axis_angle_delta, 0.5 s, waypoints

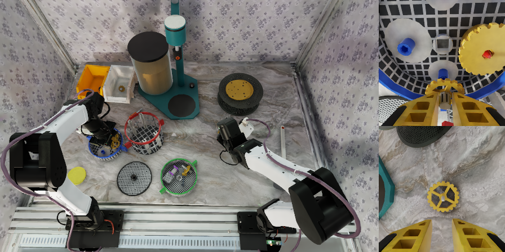R 311 -179 70, 63 4 -78, -53 -71 -47, 19. L 288 279 53, -4 -16 -99, 95 -31 1, 11. Camera -84 -49 877, 48 2 -88, 1 -100 -2

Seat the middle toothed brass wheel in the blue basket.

right rotation: 0.88 0.25 0.40 0.1; gripper: 1.9
left position: -0.2 -0.1 -1.8; rotation: 0.00 1.00 0.01 1.0; gripper: 0.0
